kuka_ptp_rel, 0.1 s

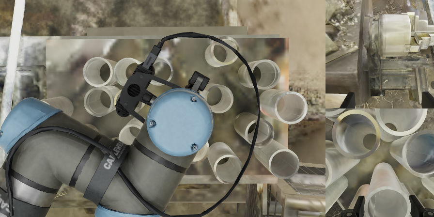R joints -119 -141 -45 -86 89 -90, 640 -804 151, 0 0 -100, 87 -50 0, 62. L joints -45 -54 -109 -86 72 41, 375 343 441, 48 -1 -88, -1 -100 0, 88. Camera 699 -793 1008, -7 2 -100, -1 -100 -2

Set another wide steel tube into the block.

R: PTP_REL {A1 0.00, A2 0.10, A3 0.88, A4 -1.05, A5 0.00, A6 0.02}
R: GRIP(38.1)
